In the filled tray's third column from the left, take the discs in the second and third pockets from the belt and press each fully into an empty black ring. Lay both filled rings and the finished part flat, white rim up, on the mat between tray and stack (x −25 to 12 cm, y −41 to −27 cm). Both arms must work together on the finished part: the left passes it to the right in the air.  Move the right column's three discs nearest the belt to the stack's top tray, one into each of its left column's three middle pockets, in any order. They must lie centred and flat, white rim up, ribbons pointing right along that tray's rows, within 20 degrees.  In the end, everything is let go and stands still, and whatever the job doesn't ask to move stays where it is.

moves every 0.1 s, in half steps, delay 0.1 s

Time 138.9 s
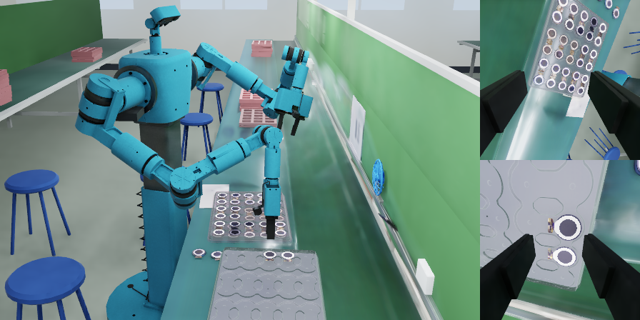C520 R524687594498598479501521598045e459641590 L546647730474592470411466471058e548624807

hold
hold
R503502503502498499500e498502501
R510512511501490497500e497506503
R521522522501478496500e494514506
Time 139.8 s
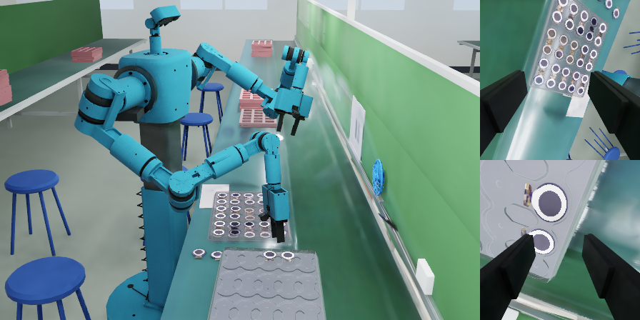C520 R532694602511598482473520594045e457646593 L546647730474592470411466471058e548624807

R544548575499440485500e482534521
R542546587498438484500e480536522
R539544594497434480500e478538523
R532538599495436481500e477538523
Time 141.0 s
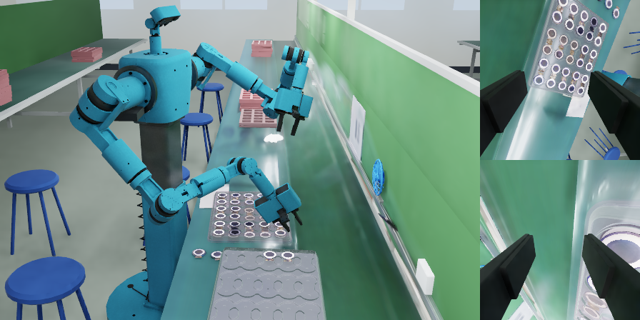C520 R550711658555582517417555505045e445664606 L546647730474592470411466471058e548624807

R499502509e496504501
hold
hold
hold
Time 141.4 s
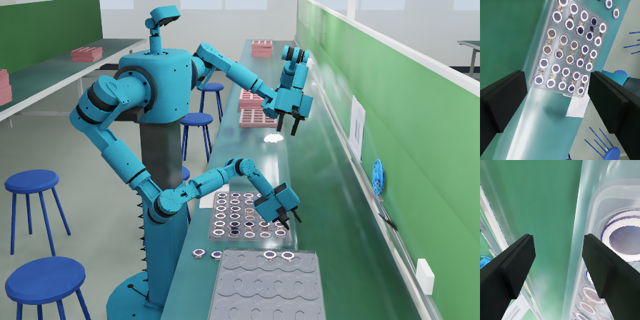C520 R550711661557580519418558502045e444665606 L546647730474592470411466471058e548624807

hold
R498502501
R497506499
R497508499
R497508499
R496508499
R495508498
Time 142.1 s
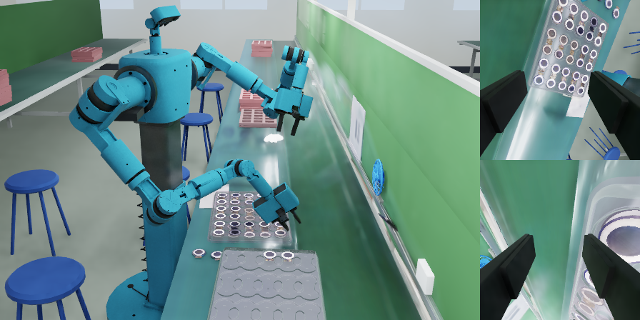C520 R549713661557580520418558502045e444666606 L546647730474592470411466471058e548624807

R497508499
R498506501
R499504503
R501504502
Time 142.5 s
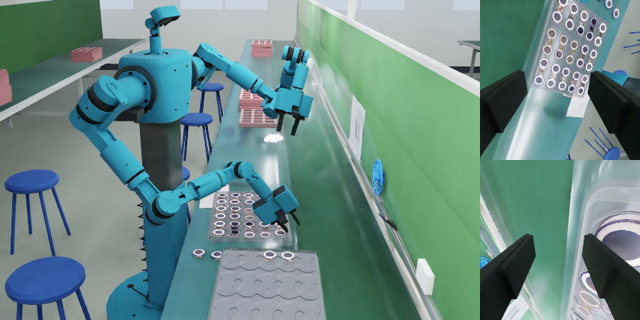C520 R549714661557580520418558502045e443666606 L546647730474592470411466471058e548624807

R501506502
R498506501
R497502499
R497502499
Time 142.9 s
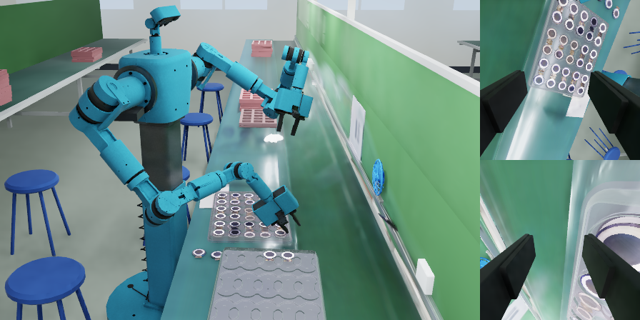C520 R549714661557580519419558501045e443667606 L546647730474592470411466471058e548624807

R496502499
R494500500
R494500500
R496502499
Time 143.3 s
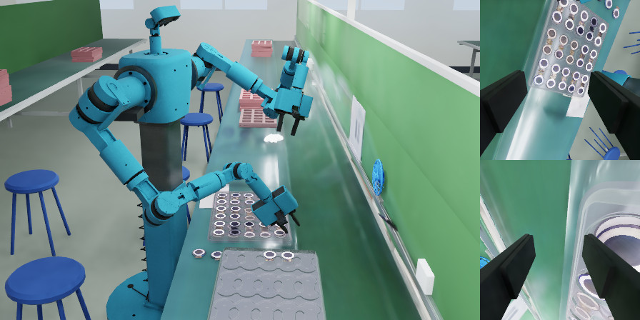C520 R549714661557580519419558501045e442667606 L546647730474592470411466471058e548624807

R498494501
R501486504
R494490502499500515500
R483498500499500528500
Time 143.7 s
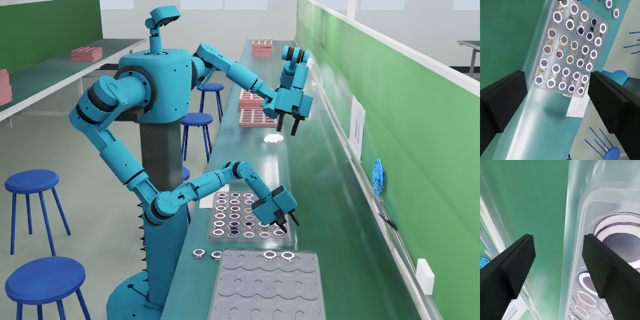C520 R547714661555582519417555501045e443666606 L546647730474592470411466471058e548624807

R494494500501498515500
R494496502500498513500
R485500499499500522500
R490496502501500519500
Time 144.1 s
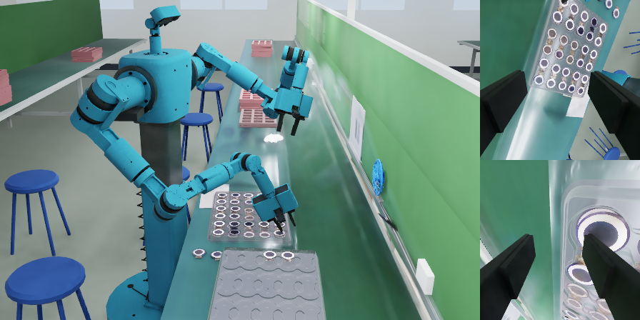C520 R544714661541589520409542500045e450661607 L546647730474592470411466471058e548624807

R492498501500500517500
R492498501500500517500
R492498501501500515500
R494498500500500513500
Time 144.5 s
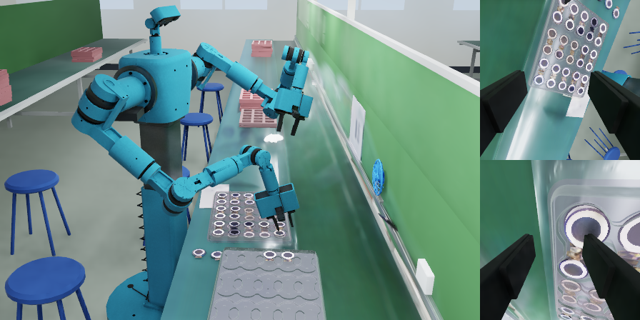C520 R542714661528594520404529501045e456656609 L546647730474592470411466471058e548624807

R494498500500500513500
R494498500500500511500
R494498500500500511500
R494500500500500511500
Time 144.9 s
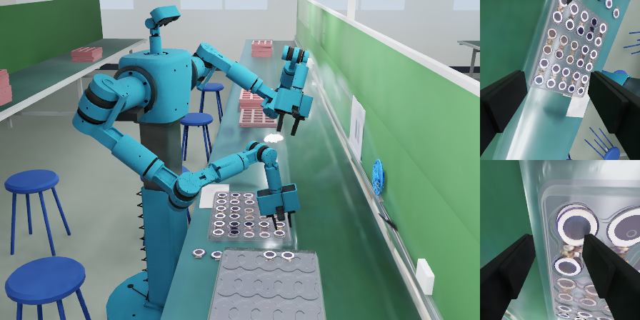C520 R540714661519596520402519501045e460653611 L546647730474592470411466471058e548624807

R496500501501500508500
R496498501500500506500
R496498499499500504500
R496500501500500506500
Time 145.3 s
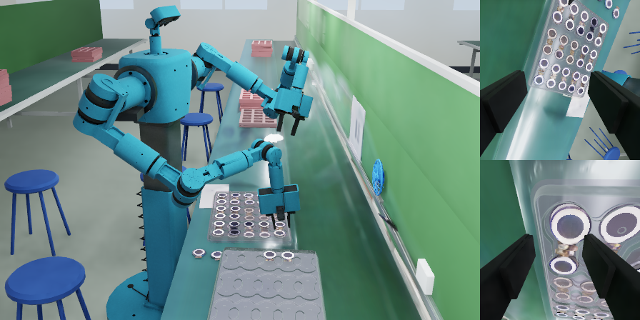C520 R539714661513597520401513501045e462650613 L546647730474592470411466471058e548624807

R496500499501500508500
R496498499500500506500
R496500499498500507500
R496500501499500509500
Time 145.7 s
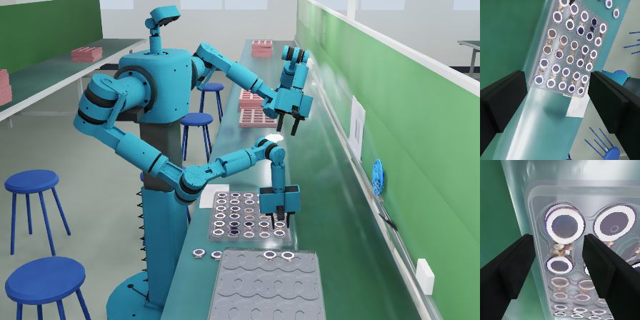C520 R538714661508598520400508501045e464648615 L546647730474592470411466471058e548624807

R496500501501500508500
R496500499500500506500
R496498499500500506500
hold
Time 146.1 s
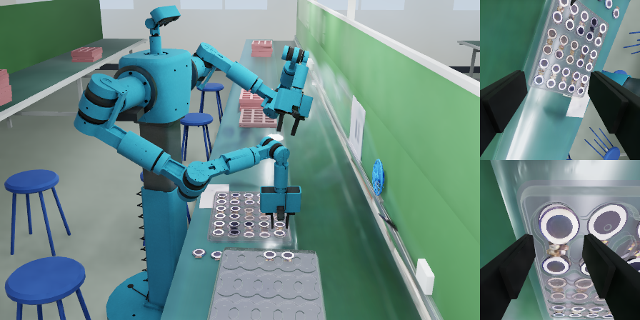C520 R537714661502598520400502501045e466646617 L546647730474592470411466471058e548624807

hold
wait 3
R500504500
R499506498
R499506498
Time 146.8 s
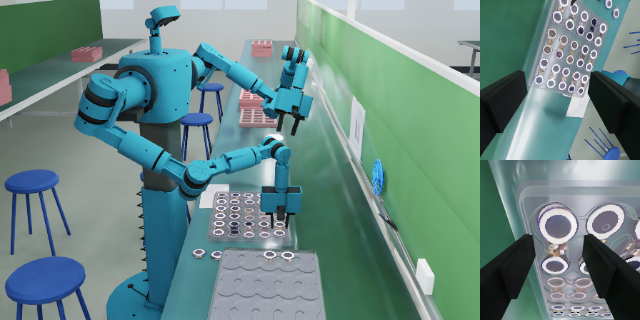C520 R536714661501598520400501501045e467645617 L546647730474592470411466471058e548624807

R500506500
R500506500
R499504498
R499504498
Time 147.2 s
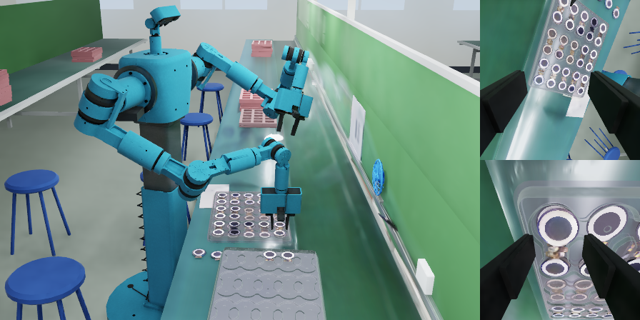C520 R536715661501598520400501501045e466646617 L546647730474592470411466471058e548624807

R499506498
R500504500
R500504500
R499506498
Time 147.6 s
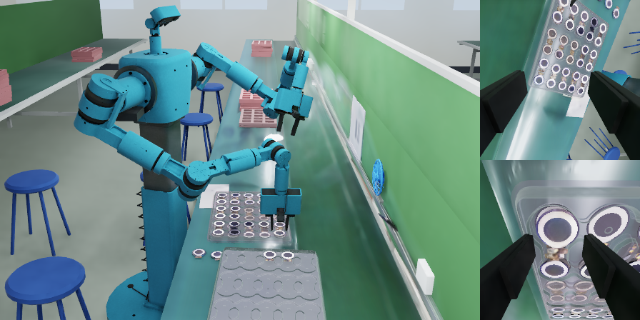C520 R536716661501598521400501501045e466646617 L546647730474592470411466471058e548624807

R499504498
R499504498
R499506498
hold
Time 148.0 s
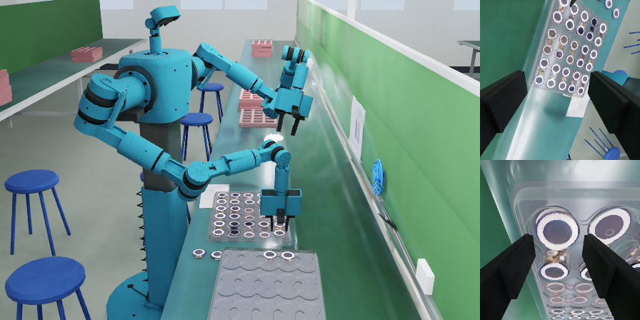C520 R536716661501598521400501501045e466646617 L546647730474592470411466471058e548624807

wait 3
R500500500
R501500497
R501502496
R499504496
R499504498
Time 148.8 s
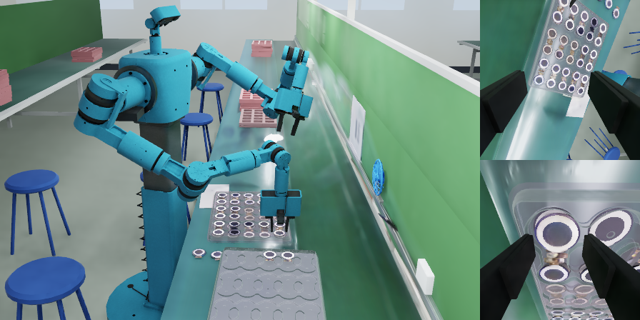C520 R536717660501598521400501501045e466647618 L546647730474592470411466471058e548624807

R501504497
R501502497
R499502498
R499504498
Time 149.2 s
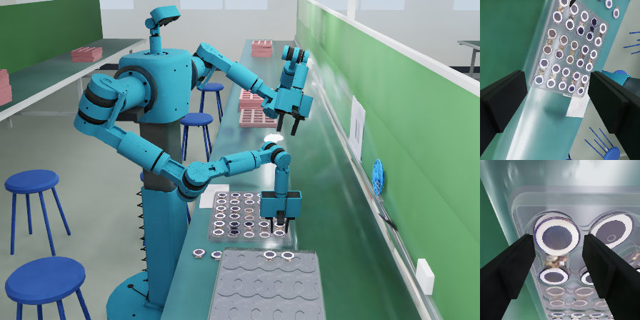C520 R536718660501598521400501501045e466647617 L546647730474592470411466471058e548624807

R499504498
R501502496
R501504496
R499504498
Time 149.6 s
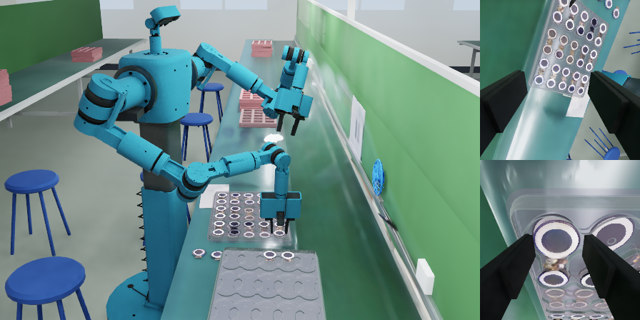C520 R536719660501598521400501501045e466647617 L546647730474592470411466471058e548624807

R499504498
hold
hold
R501502502
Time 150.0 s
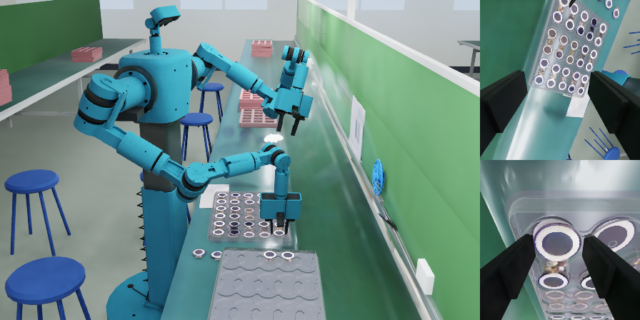C520 R536719659501598521400501501045e465647617 L546647730474592470411466471058e548624807

hold
R501502502
hold
R501504502
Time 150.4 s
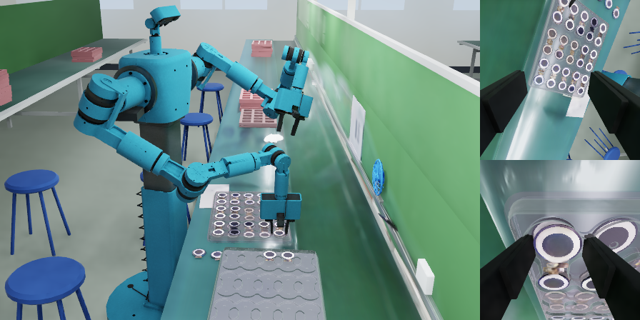C520 R536719659501598521400501501045e465647617 L546647730474592470411466471058e548624807

R501504502
hold
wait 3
R500500500500500500494
R500500500500500500494
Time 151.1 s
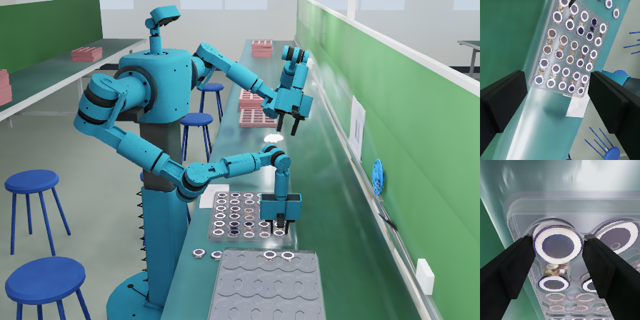C520 R536720659501598521400501501044e465647618 L546647730474592470411466471058e548624807

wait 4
R500498500
R500494500
R500490500
R500486500
R500470500
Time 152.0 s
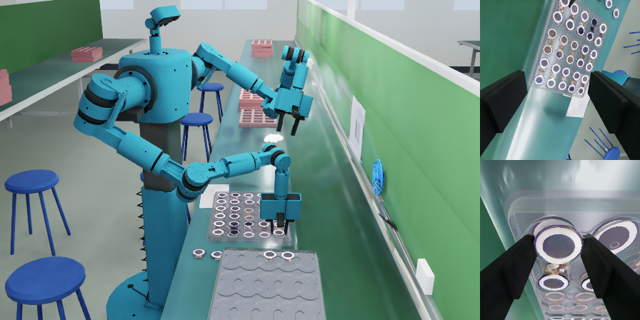C520 R536719659501598520400500500042e466647617 L546647730474592470411466471058e548624807

R500456500
R502426499
R502400499
R506392500
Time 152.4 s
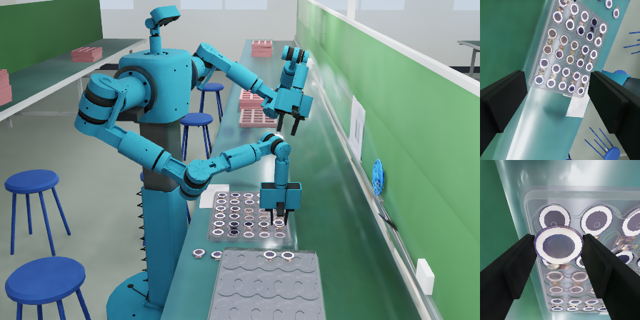C520 R536707659500598520400500500042e468643615 L546647730474592470411466471058e548624807

R504392501
R504390499
R504390499
R503438501499546509500e512482517
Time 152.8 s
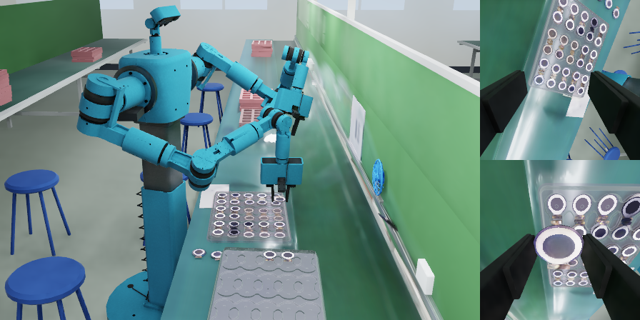C520 R536683659500598520400500501042e472634613 L546647730474592470411466471058e548624807

R504486501501592519500e501512527
R499500504501600521500
R499498503501600521500
R499500504501598521500
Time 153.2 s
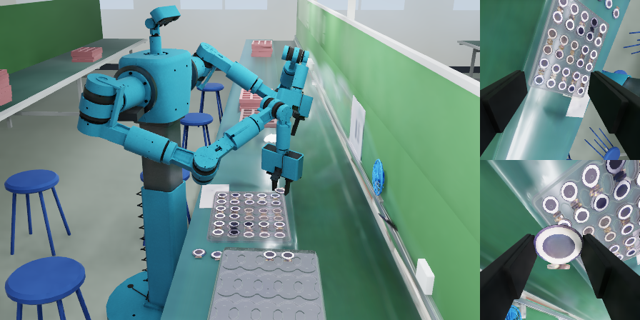C520 R536678659500598520423488562042e473634616 L546647730474592470411466471058e548624807

R501500502501598521500
R499498503501598521500
R499500503499600522500
R499500504501600521500
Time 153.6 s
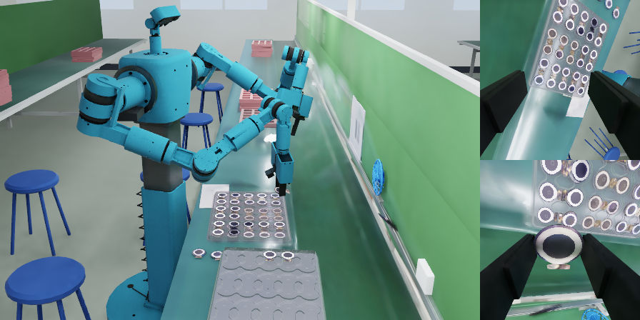C520 R536678659500598520493480598042e473636621 L546647730474592470411466471058e548624807

R501500502501598521500
R501500502501598521500
R499498503501600521500e500502506
R499498503500554513500e501498497
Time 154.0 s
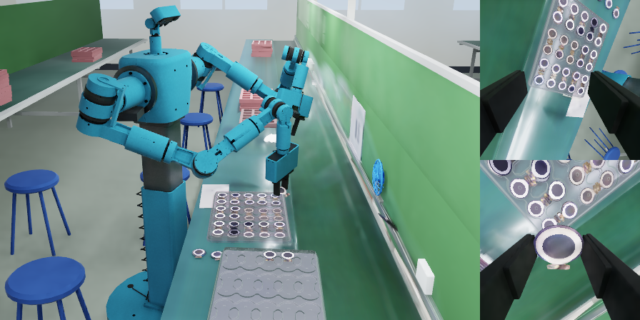C520 R536678659499598521569485571042e473639625 L546647730474592470411466471058e548624807

R502500499501506502500
hold
hold
hold
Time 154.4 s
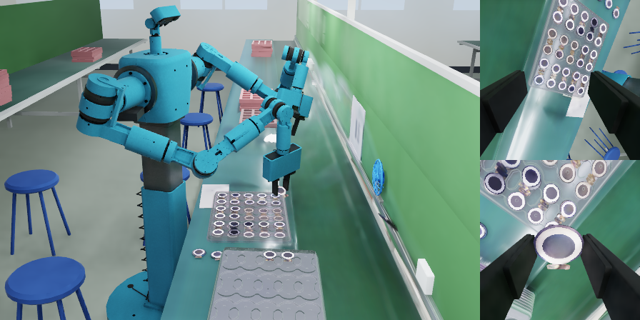C520 R536678659499598521578487561042e472639624 L546647730474592470411466471058e548624807

R498504484496506499500e497506491
R492518437489520500500e486516462
R481534383484536502500e470528430
R465548340477550502500e454536404
R447556319471556502500e439540390
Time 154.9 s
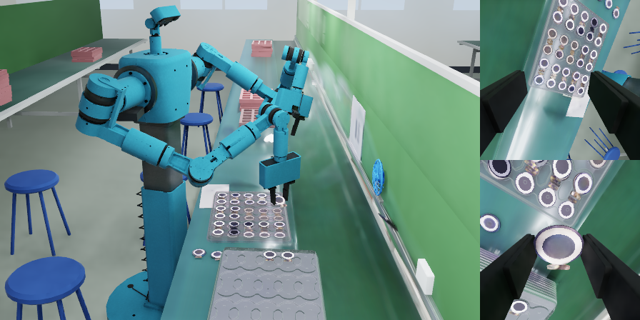C520 R533683642502599512589493545042e468643614 L546647730474592470411466471058e548624807

R427556312469556503500e427536386
R413550325469554503500e421530393
R412542351473546501500e423522407
R426532389479534501500e434516430
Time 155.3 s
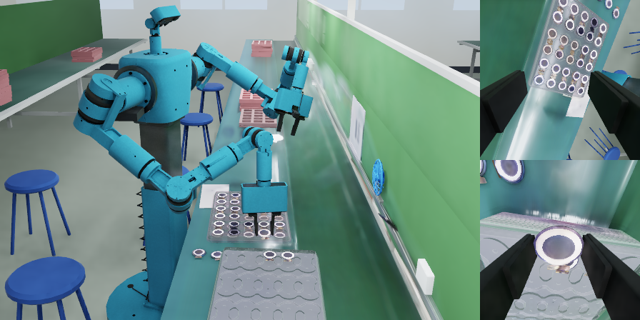C520 R517694605501599489600500505042e454649593 L546647730474592470411466471058e548624807

R452518432485518501500e460508459
R480506475494506500500e484502485
R496502495
hold
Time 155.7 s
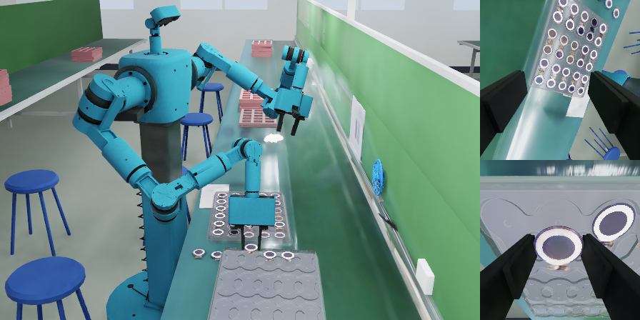C520 R509697593498598480600500493042e446651584 L546647730474592470411466471058e548624807

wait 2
R501502502
R501506504
R501506504
R499506503
R499506503
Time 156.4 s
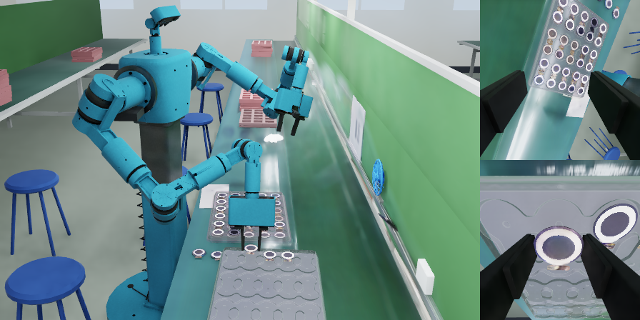C520 R509698593498598480600500492042e445652584 L546647730474592470411466471058e548624807

R501506504
R501504504
R501504502
R501506502
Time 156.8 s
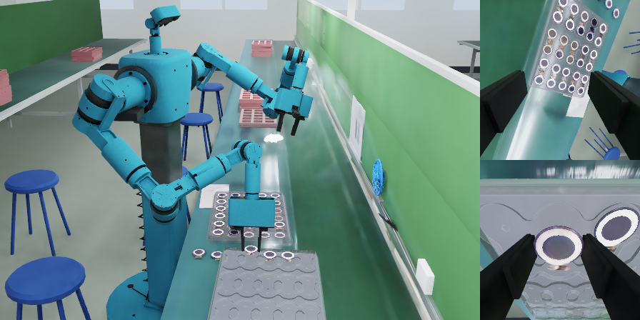C520 R509699593498598480600500492042e445652585 L546647730474592470411466471058e548624807

R501504502
R501504502
R499504504e500510511
R499504504e500510513
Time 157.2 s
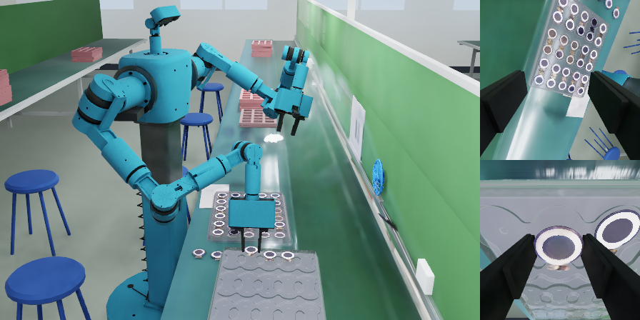C520 R509700594498598480600500492042e445653585 L546647730474592470411466471058e548624807

R501506504
R501506502
R501504502
hold
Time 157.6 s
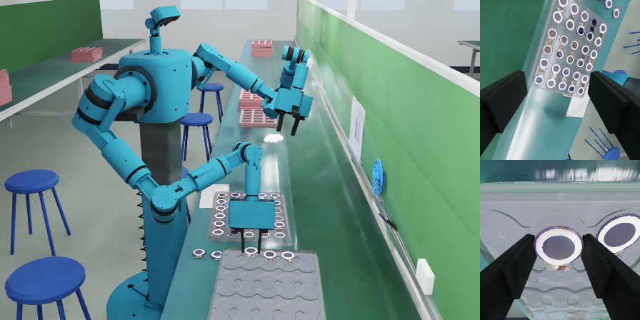C520 R509701594498598480600500492042e445654587 L546647730474592470411466471058e548624807

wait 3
R501500502
R499502503
hold
R501502502
hold
R501502502
R499504503
R499504503
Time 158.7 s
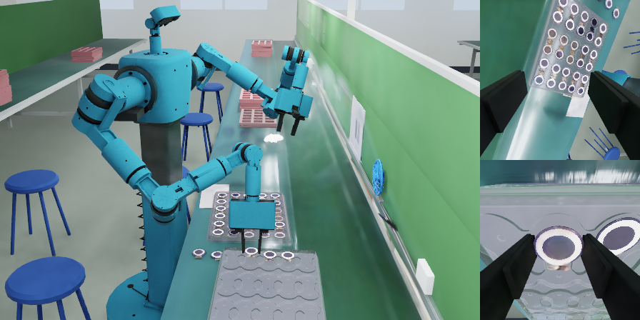C520 R509702595498598480600500492042e445654587 L546647730474592470411466471058e548624807

R501504502
R501504502
R499504503
R499504503
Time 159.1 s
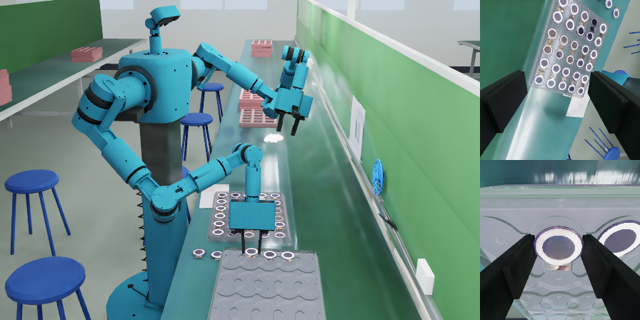C520 R509702595498598480600500492042e445654587 L546647730474592470411466471058e548624807

R501504502
hold
R498502501
R498502501
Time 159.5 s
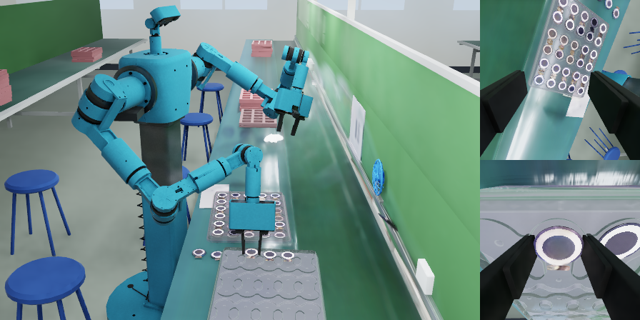C520 R509703595498598480600500492042e445655587 L546647730474592470411466471058e548624807

R499504498
R499504498
hold
hold
